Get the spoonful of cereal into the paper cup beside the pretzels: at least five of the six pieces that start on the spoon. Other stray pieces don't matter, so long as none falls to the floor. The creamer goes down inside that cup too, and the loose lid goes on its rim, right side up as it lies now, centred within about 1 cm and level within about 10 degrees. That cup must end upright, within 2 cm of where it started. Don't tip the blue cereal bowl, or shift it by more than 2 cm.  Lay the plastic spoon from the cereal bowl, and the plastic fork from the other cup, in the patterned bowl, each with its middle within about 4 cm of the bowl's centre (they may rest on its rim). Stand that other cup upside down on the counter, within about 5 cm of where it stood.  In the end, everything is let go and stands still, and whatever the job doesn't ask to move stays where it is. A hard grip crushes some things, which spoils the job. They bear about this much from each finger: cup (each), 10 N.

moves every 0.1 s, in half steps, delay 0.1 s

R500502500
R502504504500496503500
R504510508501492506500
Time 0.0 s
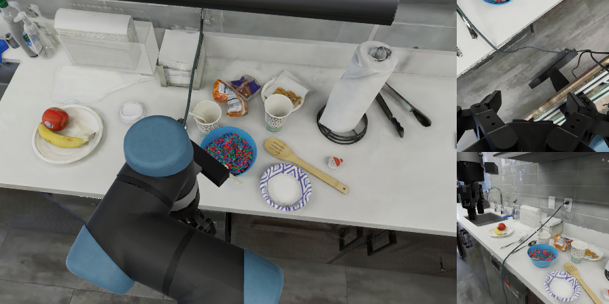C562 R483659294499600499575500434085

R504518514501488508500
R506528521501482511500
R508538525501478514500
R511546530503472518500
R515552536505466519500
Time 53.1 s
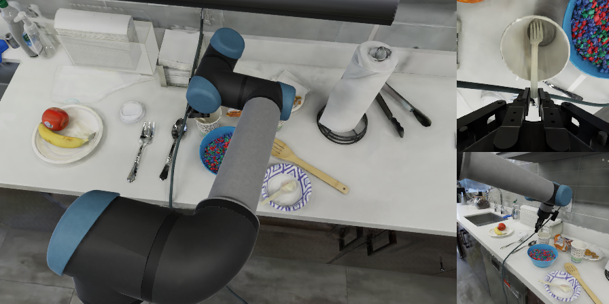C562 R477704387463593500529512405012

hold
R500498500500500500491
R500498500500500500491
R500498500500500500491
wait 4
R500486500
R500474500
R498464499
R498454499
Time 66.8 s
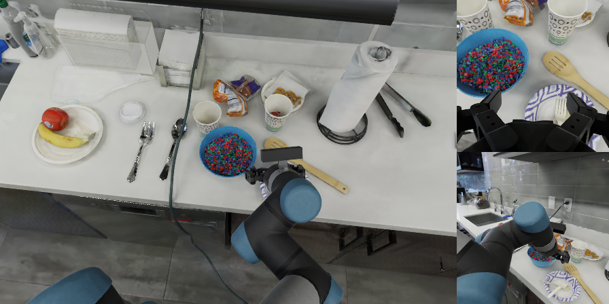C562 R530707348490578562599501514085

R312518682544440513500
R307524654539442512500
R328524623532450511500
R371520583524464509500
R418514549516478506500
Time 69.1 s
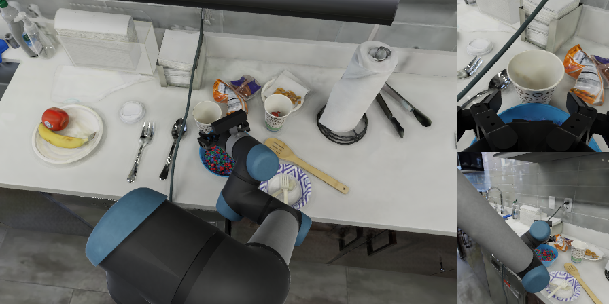C562 R494713382459557571586500550085

R485520527
R486522530
R484524531
R485520527
R485522527
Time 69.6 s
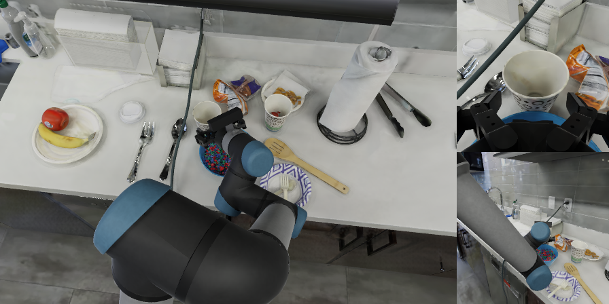C562 R491717387459557571586500550085

R484522528
R483524533
R485520527
R491514521
R495508512
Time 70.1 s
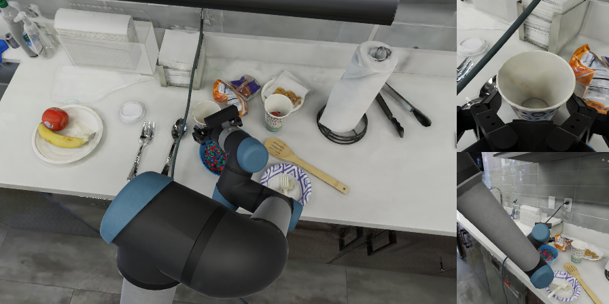C562 R489720391459557571586500550085

R498504506500500500493
R499502504500500500493
R500500503500500500493
hold
hold
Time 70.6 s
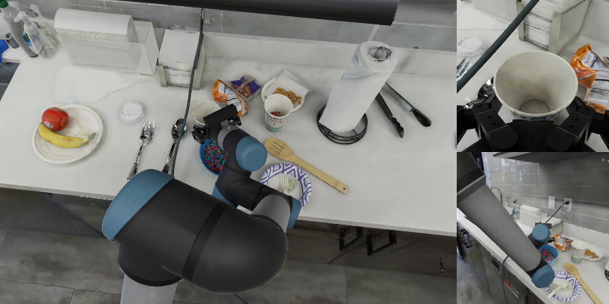C562 R488721392459557571586500550080

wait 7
R502488501
R504478501
R506466502
R507458504
R509450505
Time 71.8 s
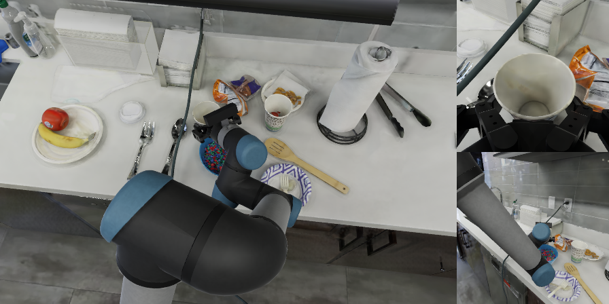C562 R488719392459558570586500550078

R511448506
R512444507
R512446507
R513446506
R512446505
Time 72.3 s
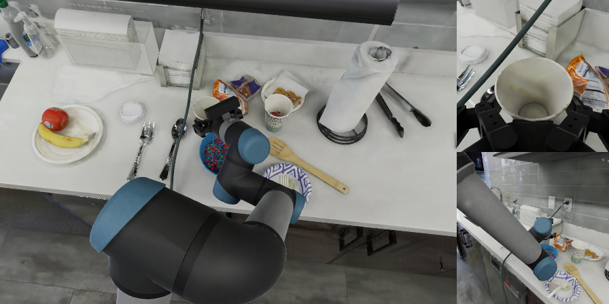C562 R489713393459558570586500550078

R512444505
R512446505
R509444505502502501500
R507444504502504501500
R504442501503506500500
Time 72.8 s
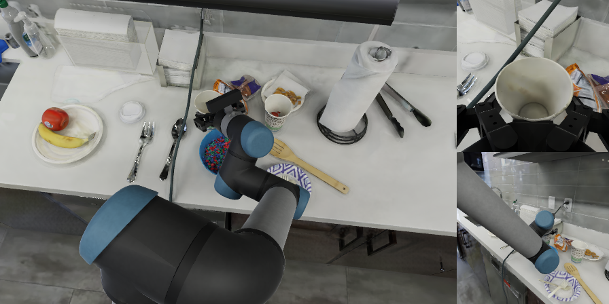C562 R491706393459558570586501550078

R504444501501506498500
R498446499501508498500
R493448496501512498500
R488448493501514498500
R486450491501514498500
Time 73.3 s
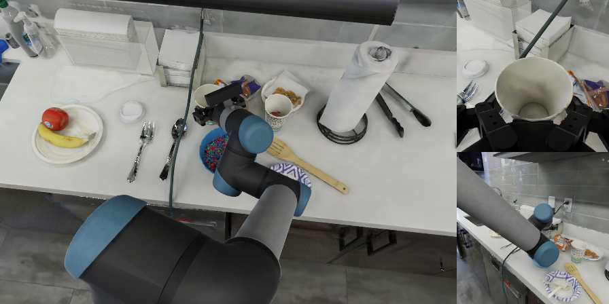C562 R491699393462558572588500547078

R483452489500516500500
R482452487500516500500
R479452488502518501500
R479454488502516501500
R479454488503516500500
